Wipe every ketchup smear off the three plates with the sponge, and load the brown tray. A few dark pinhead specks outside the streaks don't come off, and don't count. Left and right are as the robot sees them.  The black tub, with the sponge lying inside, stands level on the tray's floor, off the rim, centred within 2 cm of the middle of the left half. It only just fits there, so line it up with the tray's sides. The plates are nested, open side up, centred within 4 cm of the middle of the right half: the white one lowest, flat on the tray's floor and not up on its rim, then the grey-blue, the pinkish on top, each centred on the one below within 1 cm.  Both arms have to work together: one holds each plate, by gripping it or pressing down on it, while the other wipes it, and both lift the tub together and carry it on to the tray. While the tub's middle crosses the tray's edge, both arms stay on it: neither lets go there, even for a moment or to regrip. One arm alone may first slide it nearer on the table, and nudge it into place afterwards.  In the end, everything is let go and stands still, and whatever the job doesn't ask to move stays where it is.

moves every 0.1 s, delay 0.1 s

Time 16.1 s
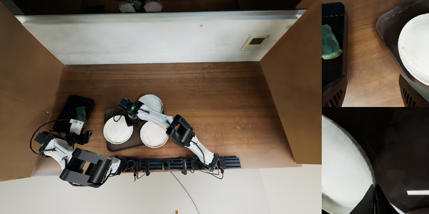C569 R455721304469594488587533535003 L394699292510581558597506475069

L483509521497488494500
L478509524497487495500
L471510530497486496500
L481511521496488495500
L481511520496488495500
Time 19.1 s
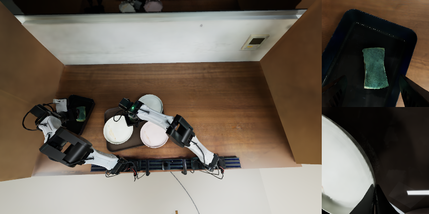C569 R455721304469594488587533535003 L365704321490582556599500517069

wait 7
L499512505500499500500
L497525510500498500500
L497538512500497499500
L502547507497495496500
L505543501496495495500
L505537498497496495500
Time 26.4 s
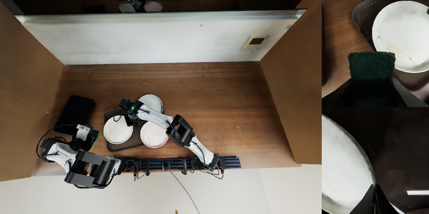C569 R455721304469594488587533535003 L406701282521584550593498464041

L508493495504504502490
L505494497504503502490
L503494499504502502490
L502494500504501502490
L502494500504500501490
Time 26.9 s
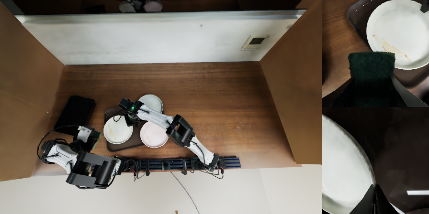C569 R455721304469594488587533535003 L407701281523583550592499461041

L502494500504500501490
L502494501504500501490
L501495502503500501490
L501497502
hold
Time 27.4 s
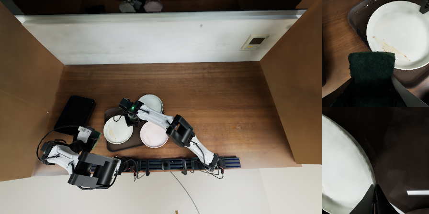C569 R455721304469594488587533535003 L408700281522582552592501461041

hold
hold
hold
L512503507501508500490
L524506515501515500490
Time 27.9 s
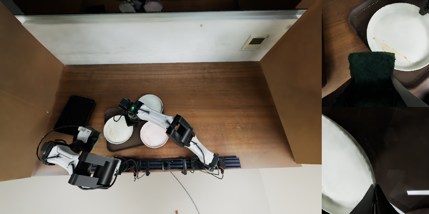C569 R455721304469594488587533535003 L408700281522582553592501461041

L533508521502522500490
L535508524502524501490
L534509524503524502490
L534509524503524502490
L533509524503524502490
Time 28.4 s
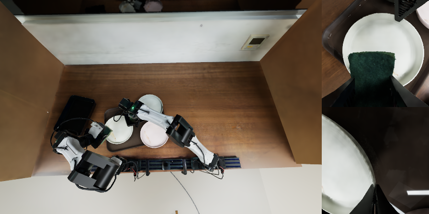C569 R455721304469594488587533535003 L424703289539581544575500434041

L532509523503524501490
L526517519502519500490
L521526515501515499490
L512533508500509499490
L506537502499505499490
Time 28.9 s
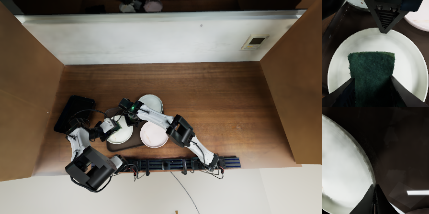C569 R455721304469594488587533535003 L433709296547580537558504418041

L501532499499503499490
L500527498498503499490
L495516508498502499490
L491509517498502499490
L490505518
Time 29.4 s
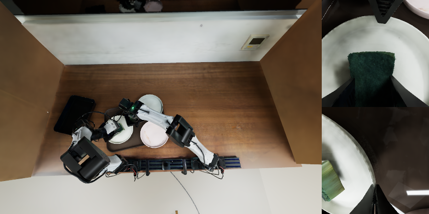C569 R456721304470595489588532535003 L433719296551579535555501417041

R499497498 L490502517
R499497497 L498502502
R498497497 L504502489501500503490
R499497498 L511502481502500504490
R499497498 L517502477502501504490
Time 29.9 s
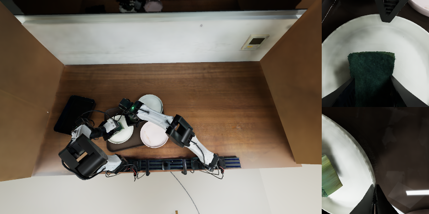C569 R456721304470595489588532535003 L433719296551579535555502416041

R499497498 L511503485501501503490
R499498499 L504504493
R500498500 L492504506
L484503515498500500490
L480502524497500499490
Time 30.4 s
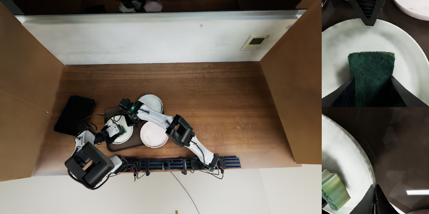C569 R456721304470595488588532535003 L437719292550579536554504416041

R500498499 L478501530497500501490
R499498498 L485501521497500501490
R499498499 L492501512
R500498499 L500501497499500502490
L505501487500501503490
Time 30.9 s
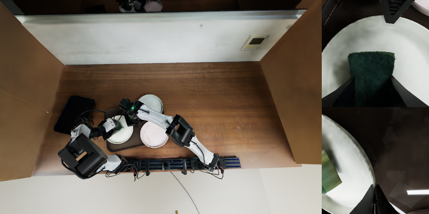C569 R455721304470595488588533535003 L432719299551578536555502416041

L511501481501501504490
L514502479501501503490
R501499502 L507503487
R501499502 L500503496
R501499502 L492502507497500500490
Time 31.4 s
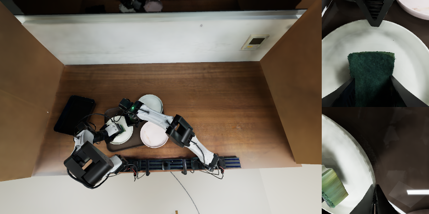C569 R455721303469594487587534536003 L436718293549579538554506416041

R501499502 L487502514496500500490
R501499502 L488501513497500500490
L491500508
L496499503
L497498502
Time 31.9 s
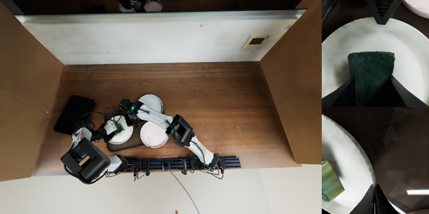C569 R455721304469594487587533535003 L434719295550578537555504416041

L496496502
L495494503
L496480506500501503490
L497466508500501504490
L495466510501500505490
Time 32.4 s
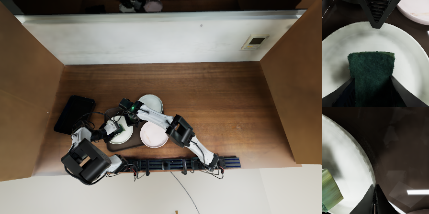C569 R455721304469594488587533535003 L435715294552578534555500416041

R501505501 L488470506501495505490
R501511501 L483474499499490503490
R503516500501500498499 L473479493498484503490
R506521498500500497499 L463485489498480504490
R505518499500500497499 L460490485497478503490
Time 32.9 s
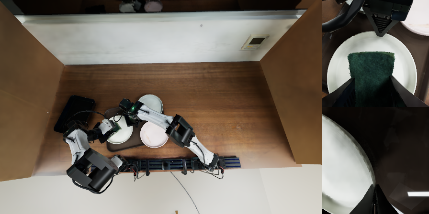C569 R455722304468594489587534536003 L431704292547579540563502423041

R505514498500500497499 L460491483497478503490
R504511499500500497499 L471493489498485503490
R505511499500500497499 L473493490497487503490
R504511499500500497499 L474493490497487503490
R504511499500500497499 L471493489497486503490
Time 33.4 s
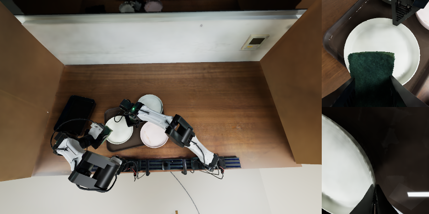C569 R455724304468594489587534536003 L420702287536579549580501440041

R504510499 L479494492497490502490
R503510498 L481494493497492502490
R502508498 L482495494497492502490
R501506499 L481496494497492502490
R500505499 L483496494497493502490
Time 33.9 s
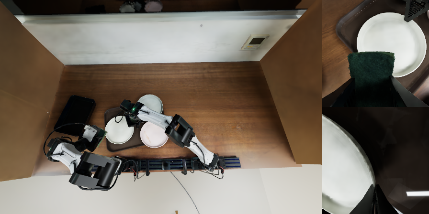C569 R456725304469595489588532536003 L414701283529580553587501451041

R500505499 L484496495497493502490
R500505499 L484496495497493502490
R500505499 L484496495497493502490
R501505500 L484496495497494502490
R501504500 L487496497497496502490
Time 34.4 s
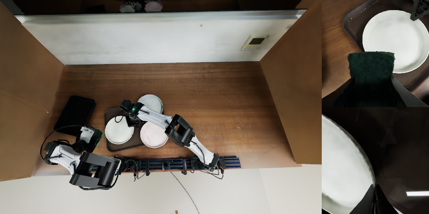C569 R456725304470595489588532536003 L411700281525580554591500458041

R500503500 L489497498497497502490
R500502500 L490498498497498501490
R500502500 L491498499498498501490
R500502500 L491498499498498501490
L492498499498498501490
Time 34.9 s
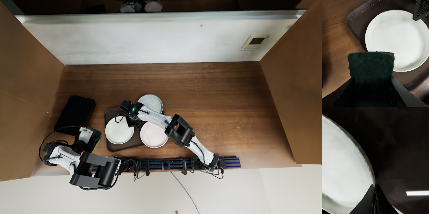C569 R456725304470595489588532536003 L410700281523581554591501459040

L493499499
L496500499
L498501499
hold
hold
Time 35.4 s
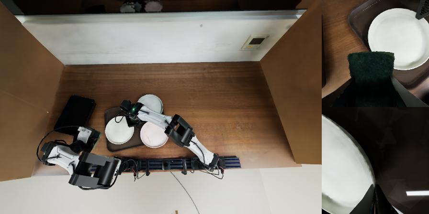C569 R456725304470595489588532536003 L408699281522582553592501461040

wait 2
R500501499500500500533
R500501499500500500533
R500500500500500500519
R500496500
R500496500
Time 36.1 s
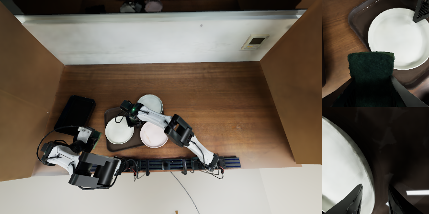C569 R456727304470595488588532535034 L408700281522582553592500461040

R500496501
R500496501
R500496500
R500497500
R500497500
R502483501
R504469502
R510451509
R511433519504499506500
R517438531508498508500
R520449539510498510500
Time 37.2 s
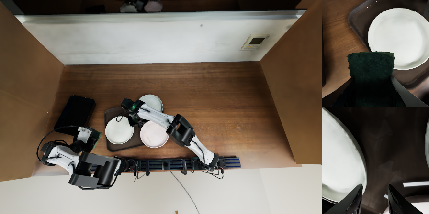C569 R463717305475596486589528535034 L408700281522582553592500461040

R526466538510496508500
R523482524507496505500
R525489521506495503500
R527488523506495503500
R531483529507495504500
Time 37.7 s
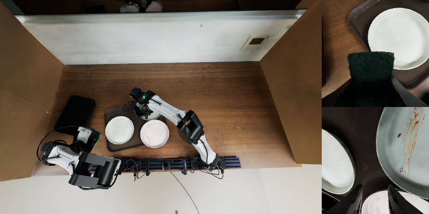C569 R472712316471595491587530539034 L408700281522582553592500461040

R524481525507497504500
R524481524508496505500
R526483524508495504500
R531484527508495504500
R525484523507496504500
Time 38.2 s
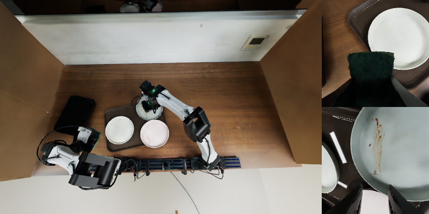C569 R484710327469595497585530543034 L408700281522582553592500461040

R525484523507496504500
R525483523507495504500
R528483525507495504500
R524483521506496504500
R520483517506495505500
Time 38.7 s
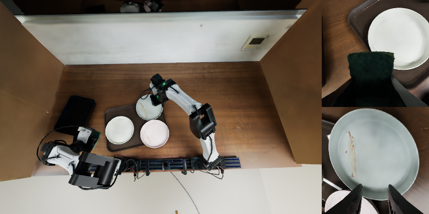C569 R494710337468595501584528546034 L408700281522582553592500461040

R515483513505495505500
R513483512505496505500
R512484511505497505500
R509484509504497504500
R507484507504497504500
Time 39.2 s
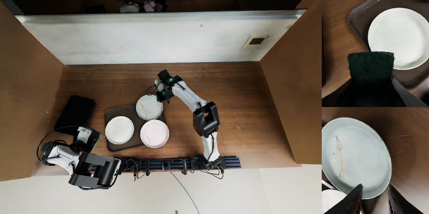C569 R501709342467594504582527550034 L408700281522582553592500461040

R506483506504497504500
R506483507503498504500
R506483507503498505500
R505483508504498505500
R502483506504498505500
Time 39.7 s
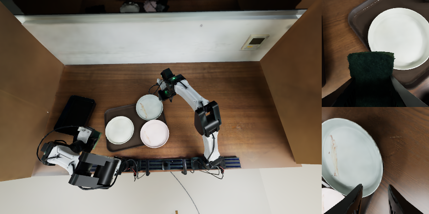C569 R505709345466594504581527552034 L408700281522582553592500461040

R500483504503499504500
R498483503503499504500
R498483503503499504500
R498483503503499504500
R498483503503500504500
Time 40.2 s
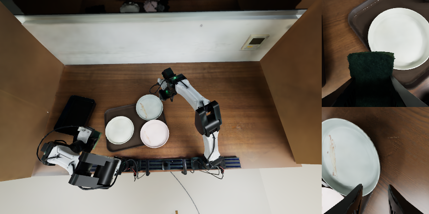C569 R505709345466594504581527552034 L408700281522582553592500461040

R498484503503500504500
R499486503503500503500
R499491502
R499497502
hold
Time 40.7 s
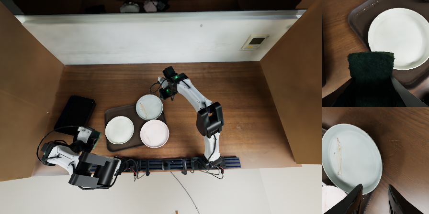C569 R505705345463593506580528553034 L408699281522582553592500461040

hold
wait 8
R496512501499500501500
R491522502
R489533499
R490542493494499499500
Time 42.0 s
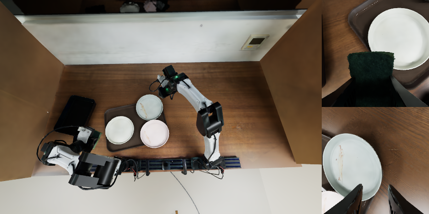C569 R503703350459590513579527555034 L408699281522582553592500461040

R494545488491499498500
R496545484491500497500
R496540484492500497500
R497538484492500497500
R497535484492500497500
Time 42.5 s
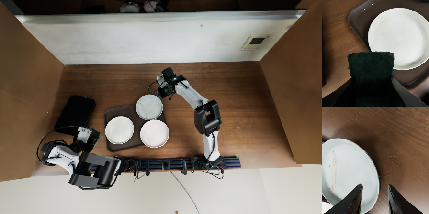C569 R501710352458590513578528556034 L408699281522582553592501461040

R498535483491500497500
R498535483492500497500
R498535483492500497500
R499536482491499496500
R499534482491499496500
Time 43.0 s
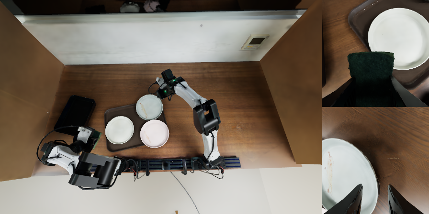C569 R501714352458590513578528555034 L408699281522582553592501461040

R499531482492500497500
R499527483493500497500
R499525482493500497500
R499523483493499497500
R499523483493499497500
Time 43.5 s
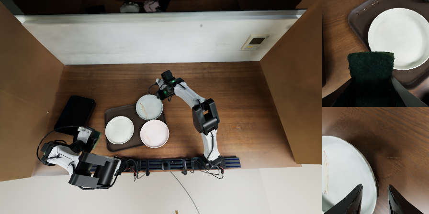C569 R501717351459590512578529555034 L408699281522582553592501461040

R499523484493500497500
R500520486494500497500
R500514490495500498500
R501506496
hold
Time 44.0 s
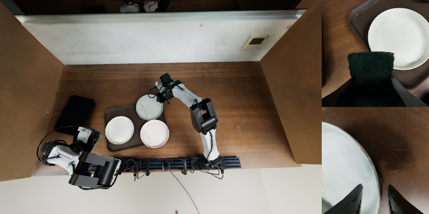C569 R500722347461592507579530554034 L408699281522582553592501461040

hold
hold
hold
hold
hold
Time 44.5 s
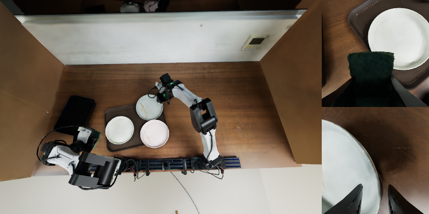C569 R500722347461592506579530554034 L408699281522582553592501461040

R500499501501500500466
R500499501501500500466
R500500501501500500490
hold
hold
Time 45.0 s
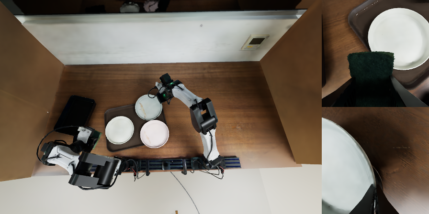C569 R500722347461592506579530554003 L408699281522582553592501461040

hold
hold
hold
hold
hold
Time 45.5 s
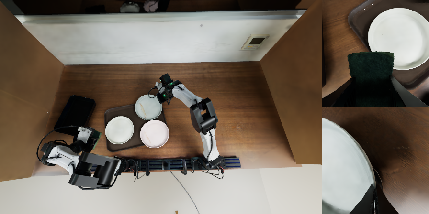C569 R500723347461592506579530554003 L408699281522582553592501461040

R500484500496500500498
R501468499492500500498
R497463505494500502498
R482461503497500505498 L499497501
R476466493495500504498 L499494502
R478475490495500503498 L499494502
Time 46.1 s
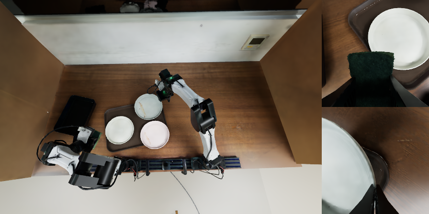C569 R500712344464593496580533550003 L408699281522582553592501461040

R469483484498500504498 L500495502
R465490478499500504498 L502497501
R464492475499501503498 L502497501
R465493470 L502498501
R466490470 L502498501
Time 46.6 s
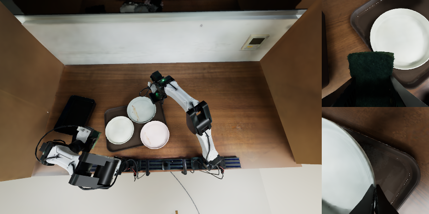C569 R488711337463593493578535551003 L407698281521582553592502461040

R468488473 L501498501
R469485473501503501498
R468483475502503501498
R469483476503503501498
R467483476503503501498
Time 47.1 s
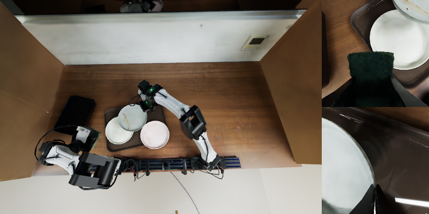C569 R474713324464593491578535551003 L407698281521582553592501461040

R467483477503503501498
R466483480504504502498
R466484483504504502498
R469489486503504502498
R473492489502503501498
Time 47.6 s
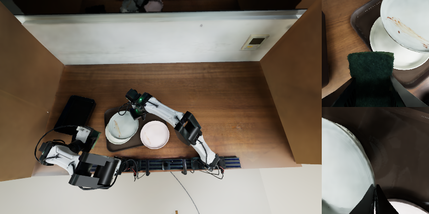C569 R460710311464593493578534552003 L407698281521582553592501462040

R478496491502503501498
R483496495502503500498
R488498498502503501498
R490500502502502501498
R493502503
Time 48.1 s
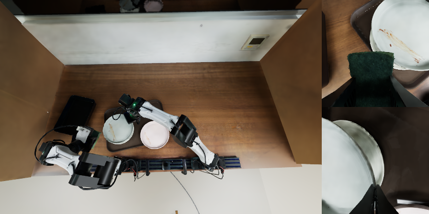C569 R455711308465593493579534551003 L407698281521582553592501462040

R494505503
R494506502
R494506500
R496506499
R499507498
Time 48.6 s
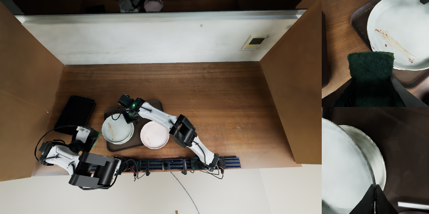C569 R453713308463593495579535551003 L407698281521582553592501462040

R500506499
R500505500
R500504500
R500504500
R500503500
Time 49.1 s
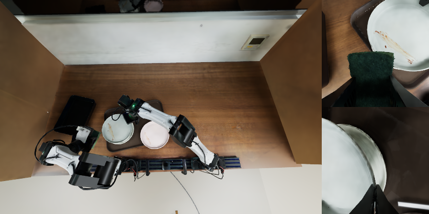C569 R453714308463593495579534551003 L407698281521582553592501462040

R500502500
hold
hold
hold
L512501508501508501490
L524502516502516501490
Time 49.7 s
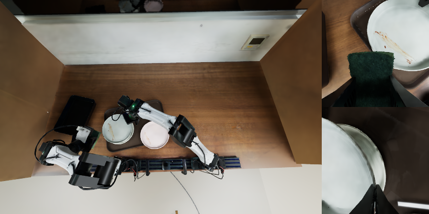C569 R453715308464593495580533550003 L408698281522582553592501461040

L533503521503521501490
L537504521503523501490
L539505520503523501490
L539506519504523501490
L537506519504523501490
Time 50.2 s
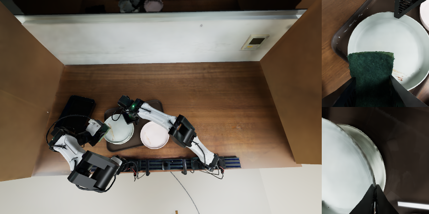C569 R453715308464593495580533550003 L421698291537580546577502436040

L536506518505523501490
L529515515504519501490
L523524511503515501490
L514535502500509499490
L507539496499504499490
